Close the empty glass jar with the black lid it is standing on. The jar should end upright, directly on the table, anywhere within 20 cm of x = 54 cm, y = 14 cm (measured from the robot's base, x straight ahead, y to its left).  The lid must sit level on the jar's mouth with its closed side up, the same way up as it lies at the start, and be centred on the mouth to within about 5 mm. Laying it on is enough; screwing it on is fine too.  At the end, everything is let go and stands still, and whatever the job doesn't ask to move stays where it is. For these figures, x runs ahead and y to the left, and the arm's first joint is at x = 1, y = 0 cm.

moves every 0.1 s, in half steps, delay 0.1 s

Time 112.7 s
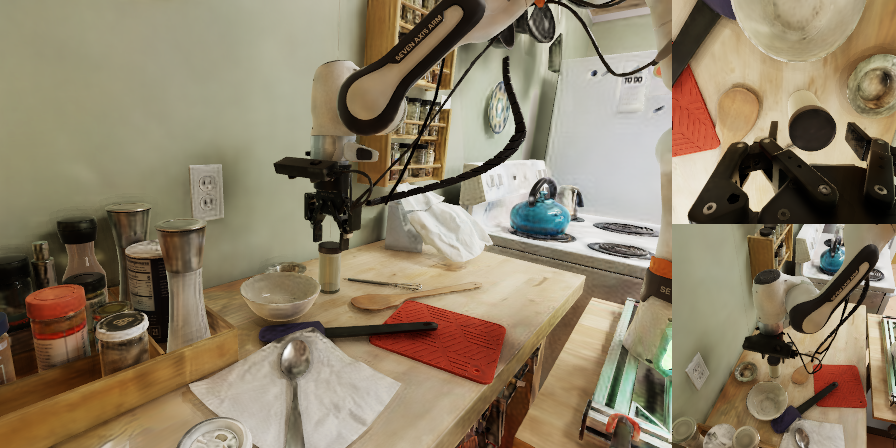C514 R502558428500600500430501571075e601433397

R502442501
R502418501
R506408500
R508404500
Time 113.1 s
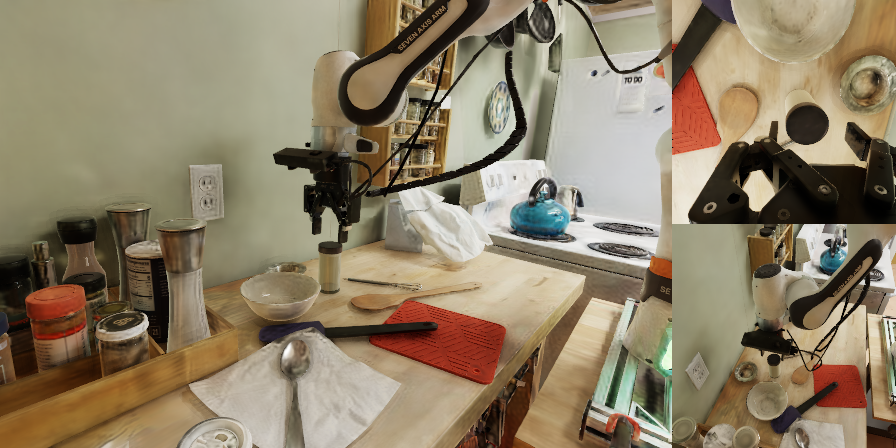C514 R501551428499600500430499571074e604431396

R510420500
R510434500
R508458500
R508476500
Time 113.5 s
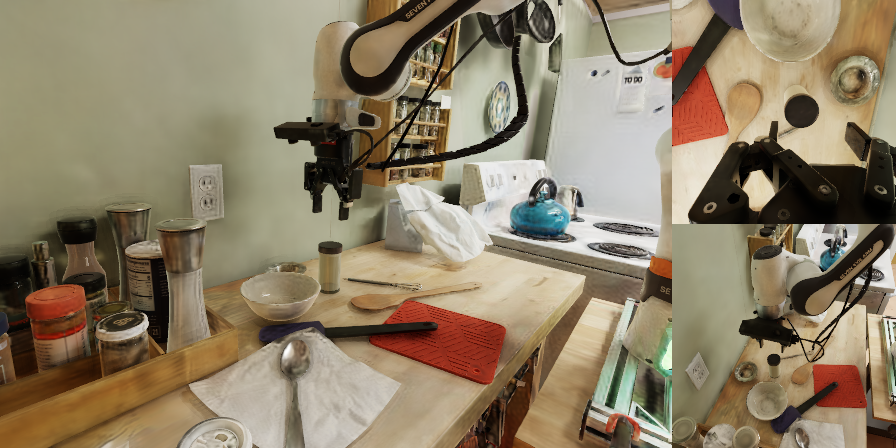C514 R502541428498600500430498571074e608429394

R506486500
R506490500
R506490500
R506490500
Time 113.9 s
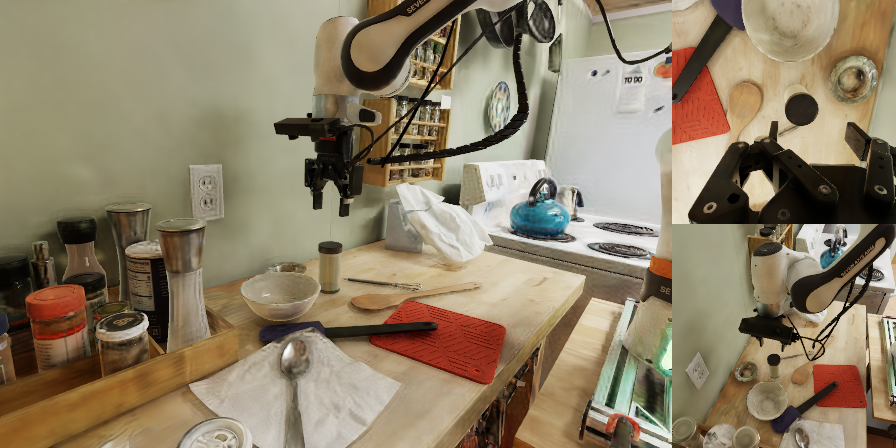C514 R502540428499600500430499571074e609428394

R504490501
R502492501
R500496502
hold
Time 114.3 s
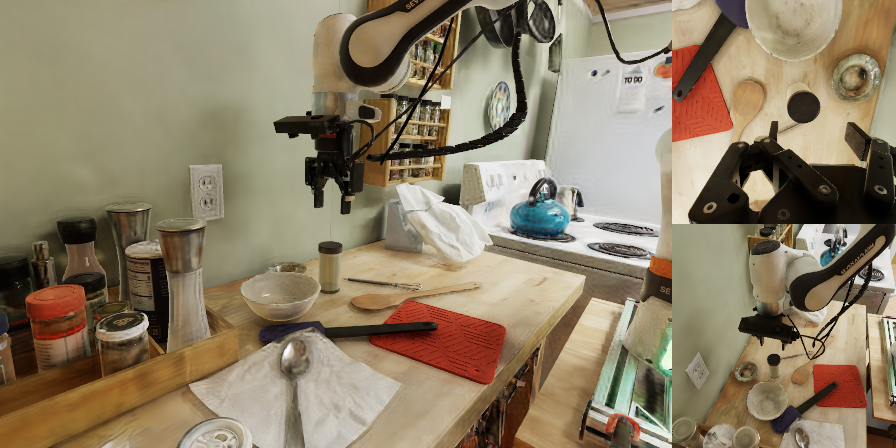C514 R502539428500600500430500571074e609428394

hold
hold
hold
hold
